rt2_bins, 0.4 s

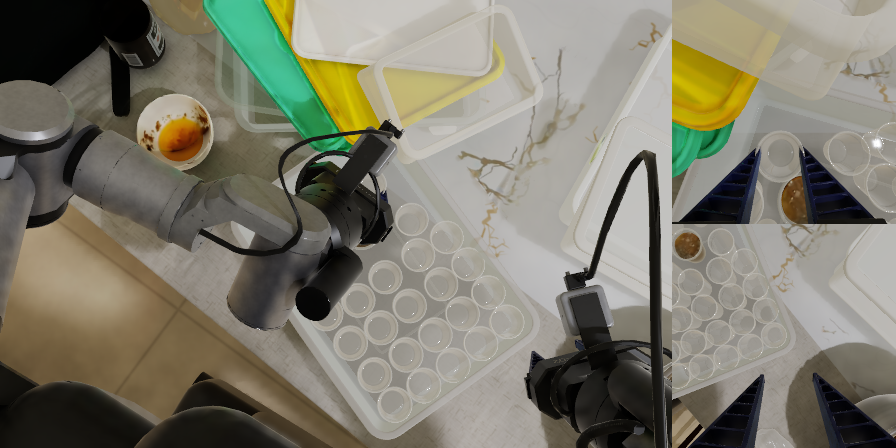R 321 -225 151, 27 26 -93, 71 -71 1, 50. L 401 61 57, 61 -8 -79, -12 -99 1, 40. Camera 200 -5 965, 14 8 -99, 51 -86 0

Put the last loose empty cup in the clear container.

0 128 128 128 128 128 128 134 128 127 118 128 127 129 120
